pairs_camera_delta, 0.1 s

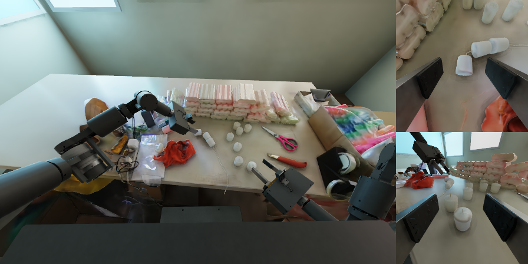R 267 148 550, -55 -53 65, 83 -45 33, 62. L -24 -29 703, 64 34 69, 24 76 -60, 62. Base. Head 0 52. Camera 613, -2 -61 -79

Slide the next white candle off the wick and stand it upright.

done
